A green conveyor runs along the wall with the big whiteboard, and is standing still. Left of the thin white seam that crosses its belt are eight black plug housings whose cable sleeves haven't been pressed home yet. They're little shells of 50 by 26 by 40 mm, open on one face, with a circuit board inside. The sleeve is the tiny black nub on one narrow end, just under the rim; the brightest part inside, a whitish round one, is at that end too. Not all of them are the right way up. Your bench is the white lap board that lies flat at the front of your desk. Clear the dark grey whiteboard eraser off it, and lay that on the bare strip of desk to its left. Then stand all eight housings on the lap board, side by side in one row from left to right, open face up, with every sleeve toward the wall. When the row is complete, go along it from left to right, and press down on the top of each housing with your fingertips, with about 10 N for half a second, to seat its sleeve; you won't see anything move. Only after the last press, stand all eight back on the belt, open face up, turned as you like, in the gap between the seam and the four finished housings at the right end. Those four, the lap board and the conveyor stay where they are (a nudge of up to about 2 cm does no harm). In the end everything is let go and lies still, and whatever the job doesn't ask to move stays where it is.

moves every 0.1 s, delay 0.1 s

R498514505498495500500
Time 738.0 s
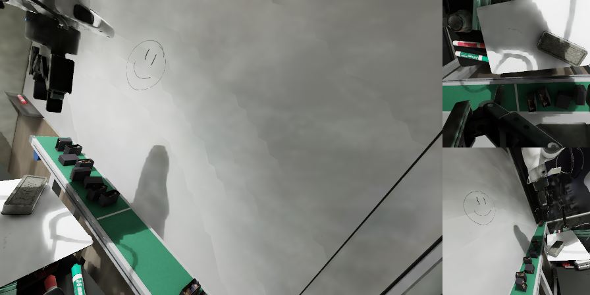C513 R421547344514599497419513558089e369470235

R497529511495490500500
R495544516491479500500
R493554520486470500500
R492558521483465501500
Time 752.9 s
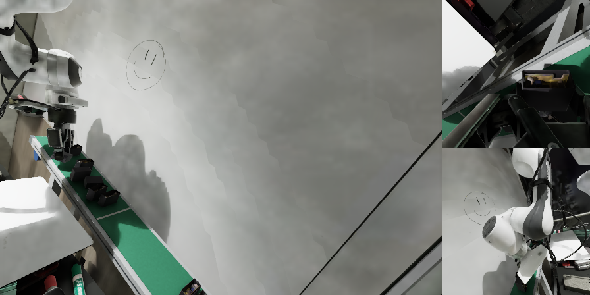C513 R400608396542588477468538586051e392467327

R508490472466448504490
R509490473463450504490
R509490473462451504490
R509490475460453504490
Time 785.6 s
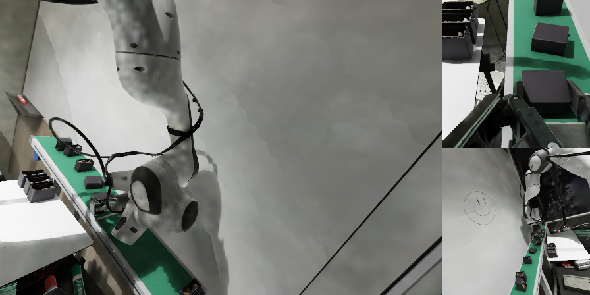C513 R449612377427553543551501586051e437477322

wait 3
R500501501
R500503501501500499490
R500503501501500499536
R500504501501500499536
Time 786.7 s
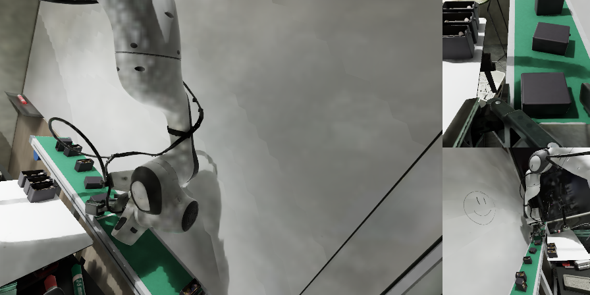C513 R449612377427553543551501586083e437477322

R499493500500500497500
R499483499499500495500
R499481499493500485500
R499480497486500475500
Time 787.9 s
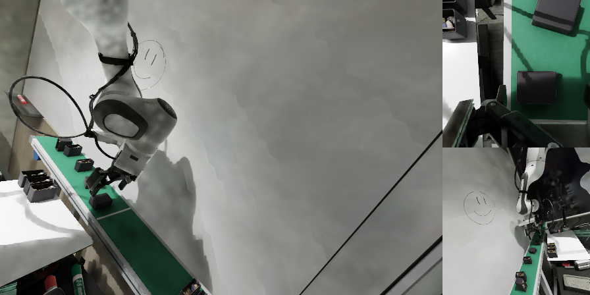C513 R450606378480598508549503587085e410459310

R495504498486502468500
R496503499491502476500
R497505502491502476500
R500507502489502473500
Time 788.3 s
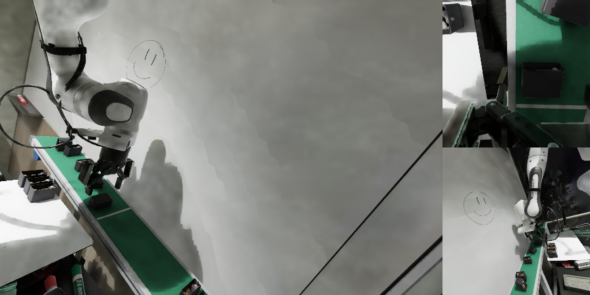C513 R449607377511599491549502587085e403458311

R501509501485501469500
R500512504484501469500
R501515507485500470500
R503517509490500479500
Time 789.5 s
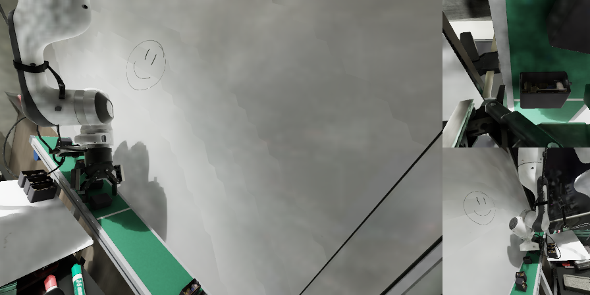C513 R450614377551581470551500586085e389468329

R496498500
R497498500
hold
hold
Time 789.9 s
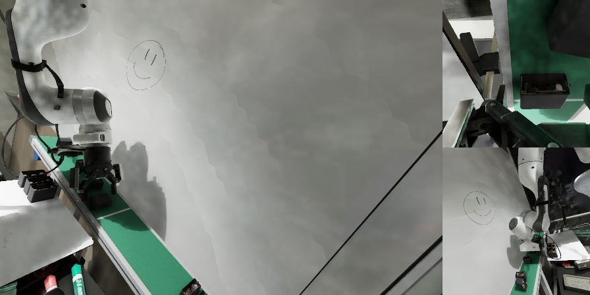C513 R449614377552580470551499586085e389468328

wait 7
R500501498
R500501498
R500502497500499501468
R501503496500499502468
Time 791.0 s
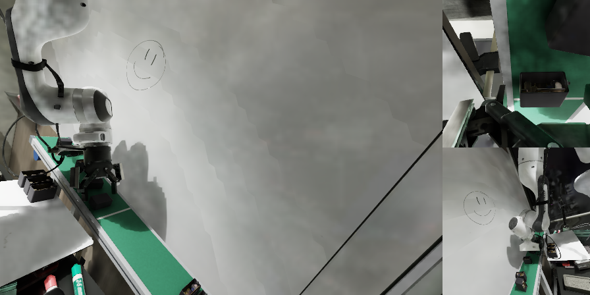C513 R450614377552580470551499586083e389468328

R501503497500499502460
R501503499500499502460
R501502500501499502460
R502501501501499502460
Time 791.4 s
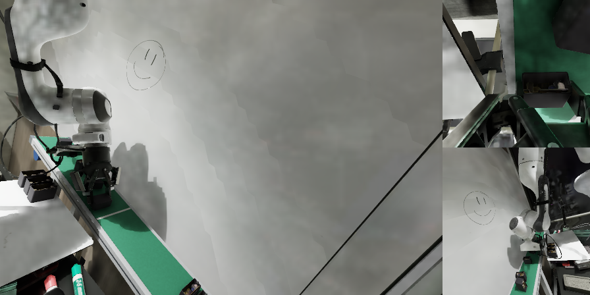C513 R450614376552580470551500586051e389468328

R502501501501499502460
R501501501501499502460
R500491500501499503490
R499481499502499505490
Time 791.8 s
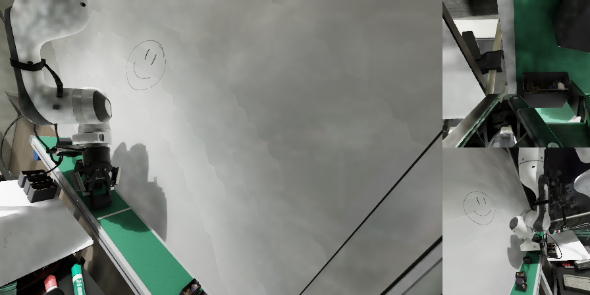C513 R450614376551580470551500586051e389467327

R496478496508499515490
R493479492512499525490
R490483489517499533490
R487487487519500537490
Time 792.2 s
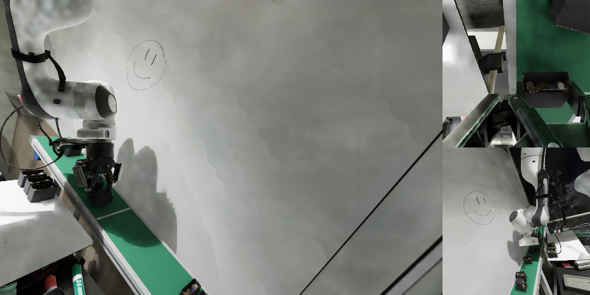C513 R449609376541588476550501587051e394463320

R484489488521500538490
R481491490521500537490
R482493492520499534490
R487495496517499524490
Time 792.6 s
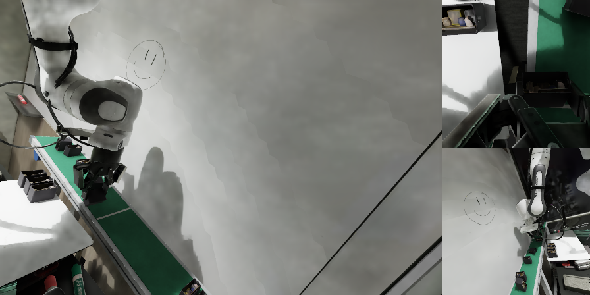C513 R445607371503600492550505586051e404457306

R489496497517499524490
R487497494518500527490
R485497492519500531490
R486496489520500533490
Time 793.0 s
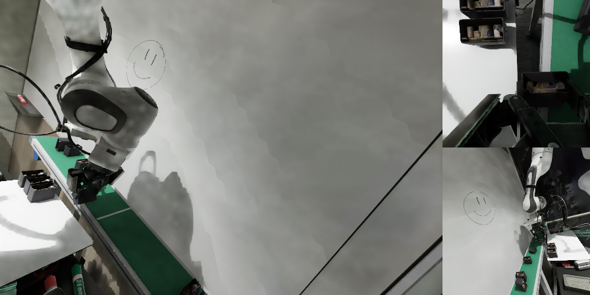C513 R440606367475597508548505588051e407455301

R488496490521501534490
R487498489521501534490
R488502487521502533490
R489512486516502526490
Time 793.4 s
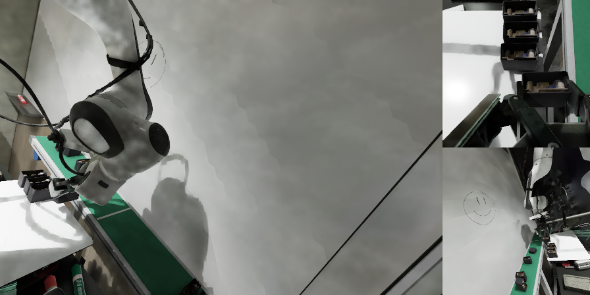C513 R432603360442577525545505589051e413456301

R490520487513502520490
R495524495507502512490
R500524503504502506490
R504519510502502502490
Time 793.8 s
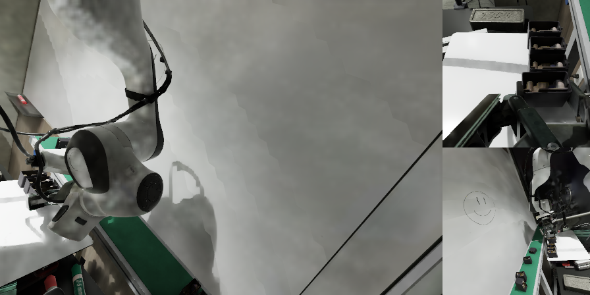C513 R426605354428560534544503590051e420460307

R504513513
R503509514
R502507514
R503507512
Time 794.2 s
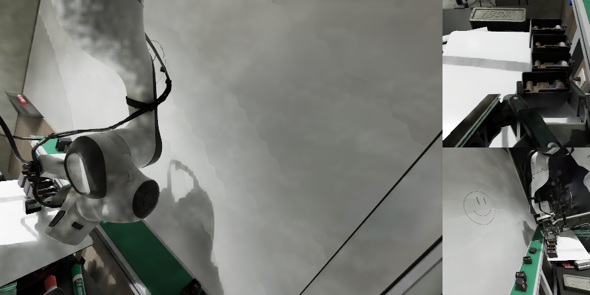C513 R425607354427559534543502590051e421462311

R505508510
R506508509
R507508508
R507508508
R507508508
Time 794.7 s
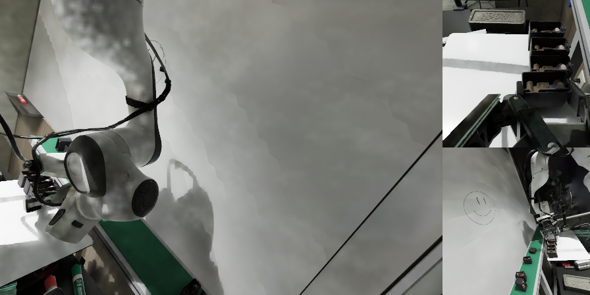C513 R424607355426558534544502590050e421462311

R506508506
R505507504
R503506502
R502503501
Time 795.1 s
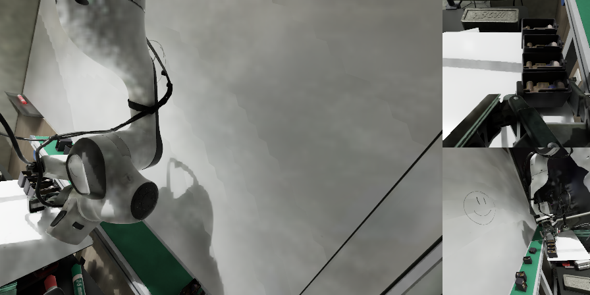C513 R425609357427558536546502589050e422463312

hold
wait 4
R500502500
R500504500
R500505500499500500527
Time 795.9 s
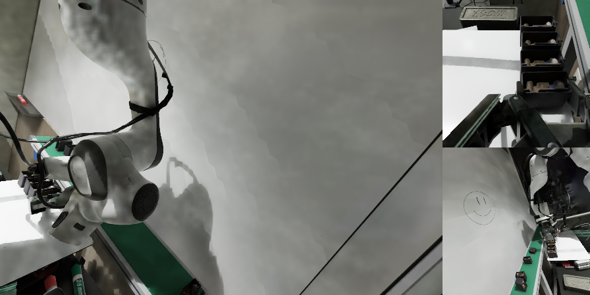C513 R426609357427558536546502589050e422464313

R500505500499500500527
R500505500499500500527
R500505500499500500518
R501503500500500499509
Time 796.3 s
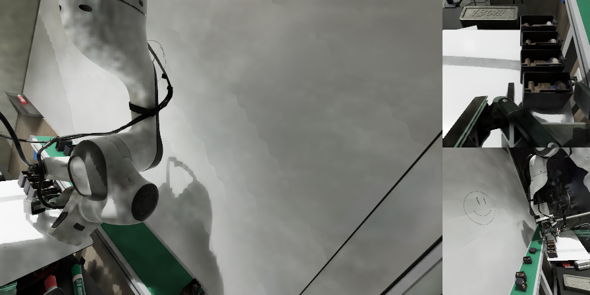C513 R426610357427558536546502589073e423464314

R501500500
R501488499
R500476499
R500463499496500494500
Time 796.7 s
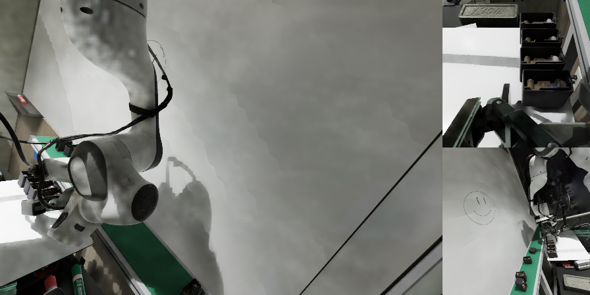C513 R426610358428559536546502589077e422464313

R499451498490500488500
R497450500484501480500
R493452504481501474500
R490459508480502470500
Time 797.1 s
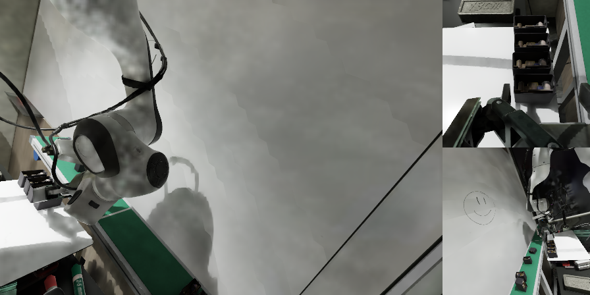C513 R429603359436571528545506589077e415458303

R489468510480502468500
R492477513480503467500
R496484515479504467500
R500490518479504467500
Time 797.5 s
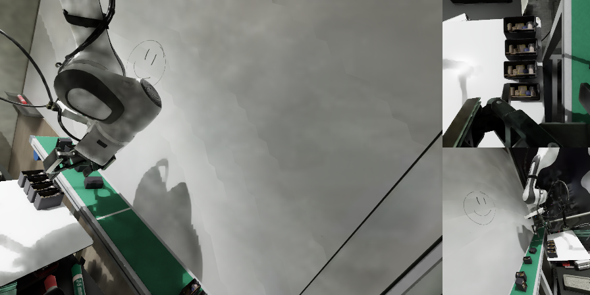C513 R428594365463592510548510587077e404452287

R503494522479505467500
R507496528480505467500
R511498533480506466500
R513501537479507466500
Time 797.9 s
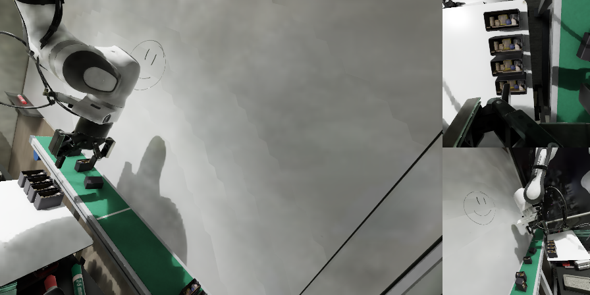C513 R427591372496600491554510583077e400452290

R515503543479508466500
R515510549480508467500
R516517554482509467500
R516531545487508473500
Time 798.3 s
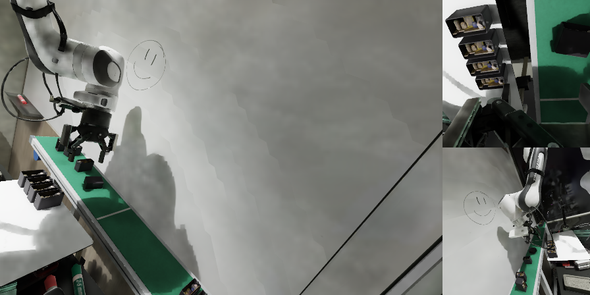C513 R428592383526592472562507578077e401457307

R516542535490507479500
R516542520494505485500
R517536510496503489500
R516518505497502492500
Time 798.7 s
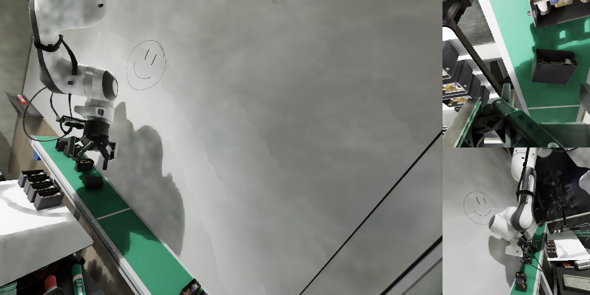C513 R428606392538584462567503574077e402468328

R514503505499500493500
R513493506500500494500
R512489504500499494500
R511490502500499494500
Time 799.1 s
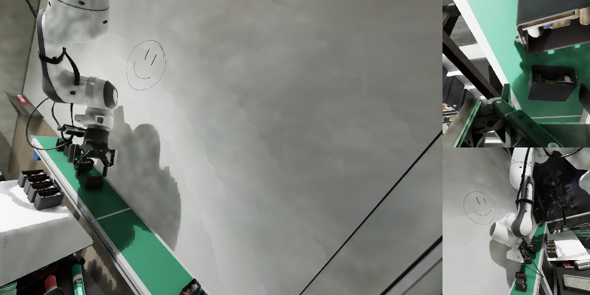C513 R429611393539583460568503573077e403472333

R511490500500499494500
R509491499499500495500
R506493498499500497500
R503494499
